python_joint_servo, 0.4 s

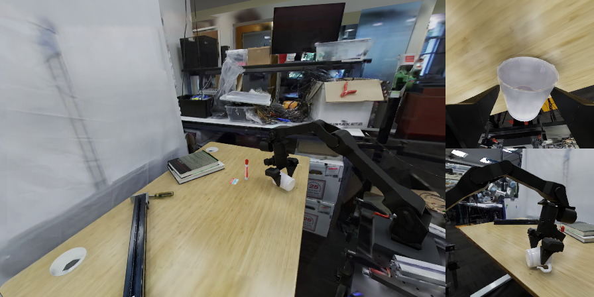R joints -15 146 124 -82 2 1, 413 -113 39, -25 3 -97, -26 -97 4, 86. Camera 181 636 545, 58 -71 -40, -78 -62 -4
arm.servo_j([-0.253, 2.552, 2.158, -1.423, 0.033, 0.014])
arm.gripper.move(0.086)

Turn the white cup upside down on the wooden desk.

arm.servo_j([-0.255, 2.252, 1.649, -0.939, 0.027, 0.013])
